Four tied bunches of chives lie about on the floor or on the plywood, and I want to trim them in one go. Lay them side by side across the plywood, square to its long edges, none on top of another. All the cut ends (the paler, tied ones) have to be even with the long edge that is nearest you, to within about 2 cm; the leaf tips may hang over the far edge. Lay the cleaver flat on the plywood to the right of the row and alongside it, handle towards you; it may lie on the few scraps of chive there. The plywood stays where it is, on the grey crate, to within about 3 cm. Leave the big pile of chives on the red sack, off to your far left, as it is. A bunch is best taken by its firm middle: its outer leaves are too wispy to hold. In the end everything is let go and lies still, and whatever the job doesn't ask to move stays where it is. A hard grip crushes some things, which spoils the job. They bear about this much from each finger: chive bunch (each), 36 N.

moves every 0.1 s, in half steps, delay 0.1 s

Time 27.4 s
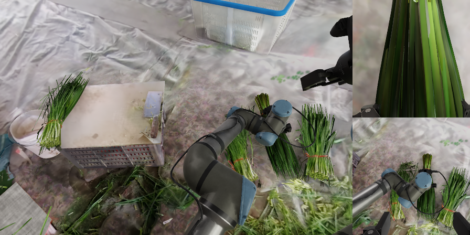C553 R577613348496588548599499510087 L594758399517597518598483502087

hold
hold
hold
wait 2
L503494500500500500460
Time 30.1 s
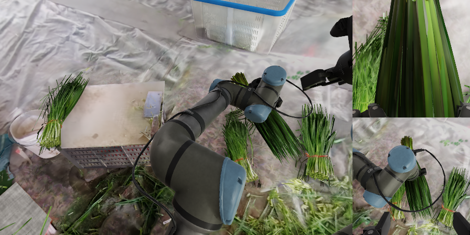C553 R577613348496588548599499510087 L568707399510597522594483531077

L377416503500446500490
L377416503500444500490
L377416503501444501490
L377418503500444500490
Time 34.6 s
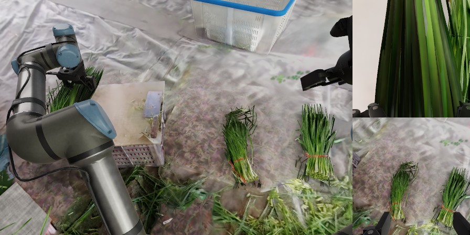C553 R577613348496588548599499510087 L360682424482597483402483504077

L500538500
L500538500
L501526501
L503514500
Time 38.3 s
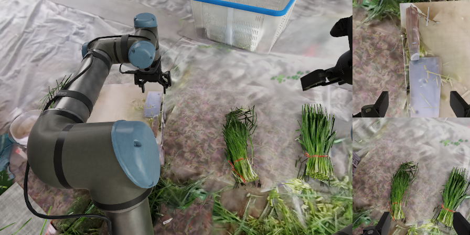C553 R577613348496588548599499510087 L452668406490599490401491508087

L635526471503502497500
L632538470504502496500
L630548472504502496500
L628558472504502496500
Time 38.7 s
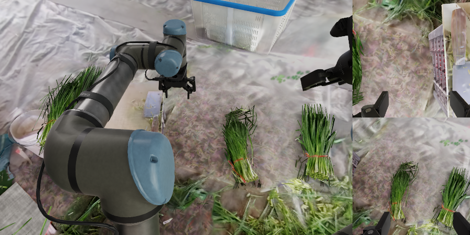C553 R577613348496588548599499510087 L479674400492599493401492509087

L625562471
L618572470502502496500
L615578472502502496500
L609588472503504495500
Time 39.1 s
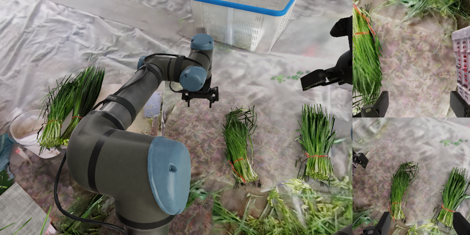C553 R577613348496588548599499510087 L501686395494600495401494510087

L605592473
L596598473503502497500
L595602474503502497500
L589608474504502496500
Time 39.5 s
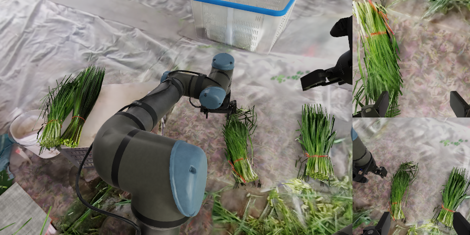C553 R577613348496588548599499510087 L520703390496600497401496512087

L588610475502504496500
L585610475502502496500
L585610475502502496500
L573592480
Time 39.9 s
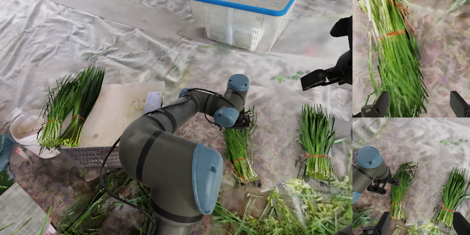C553 R577613348496588548599499510087 L536723385499600498401499513087

L560576483503502497500
L534540493
L516518497
hold
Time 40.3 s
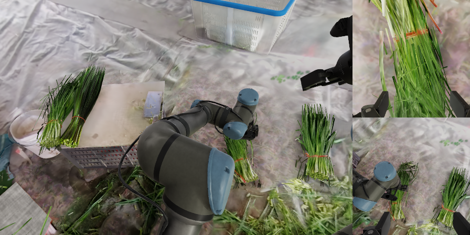C553 R577613348496588548599499510087 L545735383500600500401500514087

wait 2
L499520501
L496542501
L494560503
L491564502
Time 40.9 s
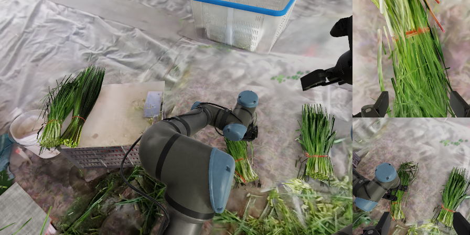C553 R577613348496588548599499510087 L545738383500600500401500514087

L494564503
L497562500
L499550501
L500540503
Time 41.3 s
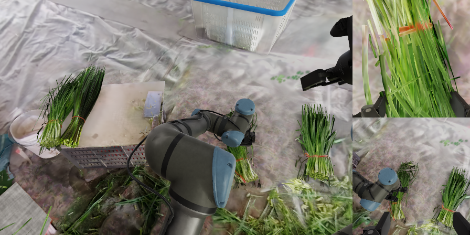C553 R577613348496588548599499510087 L544751383500600500401500514087

L500532503
L499532501
L499520501
L499508501
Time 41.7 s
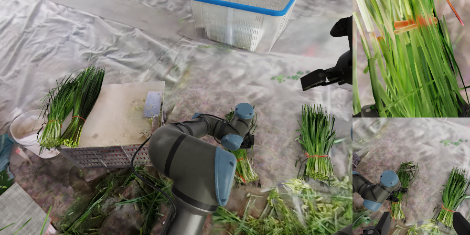C553 R577613348496588548599499510087 L544757383500600500401500514087

hold
hold
L500496503500500500460
L500492503500500500460
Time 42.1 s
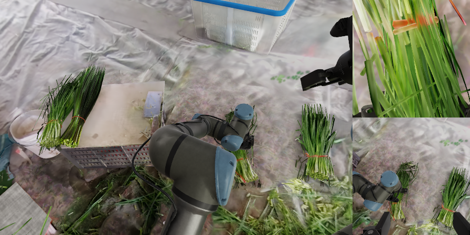C553 R577613348496588548599499510087 L544758383500600500401500514086

L500492503500500500460
L499494501500500500460
L500496500500500500460
L501496501500500500460
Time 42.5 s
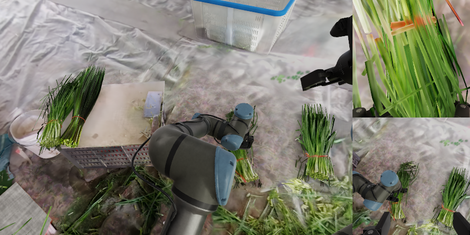C553 R577613348496588548599499510087 L544757383500600500401500514068

L501496501500500500460
L501496501
hold
hold
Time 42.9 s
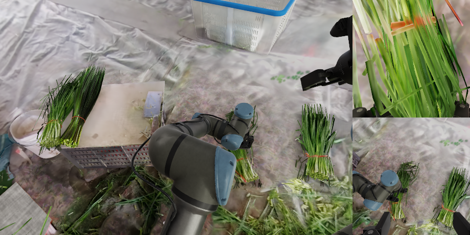C553 R577613348496588548599499510087 L544757383500600499401500514067

L500470500
L500442500
L500400500
L499378501500500500460
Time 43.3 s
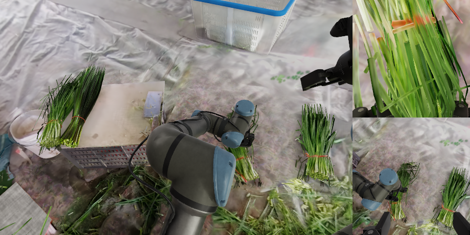C553 R577613348496588548599499510087 L544750383500600499401500514065

L490362504500498500460
L480362507500498500460
L462366515
L454370520
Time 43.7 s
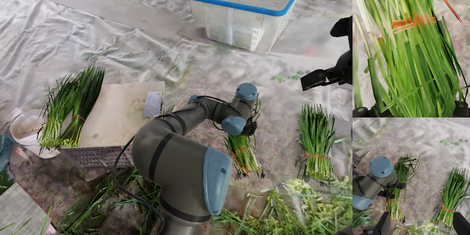C553 R577613348496588548599499510087 L542726384500600499401500513065

L439376528501498499490
L432380532
L422388535
L417392537501498501490
